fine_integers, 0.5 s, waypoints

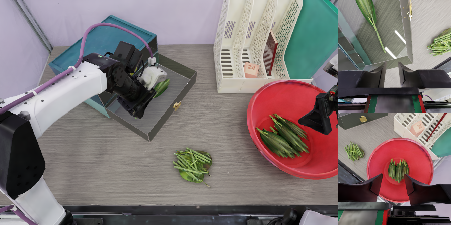R 280 -361 216, 56 48 -68, 64 -77 -2, 71. L 350 120 107, 21 -31 -93, -74 -67 5, 34. Camera -7 4 707, 50 2 -86, 1 -100 -2
27982,-36123,21588,-24914,-8871,-10800,7072,34966,11972,10670,26558,-11692,4776,3380

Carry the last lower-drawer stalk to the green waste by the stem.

27980,-36134,21587,-24916,-8869,-10802,7164,38349,13351,9108,27844,-9466,5938,3374
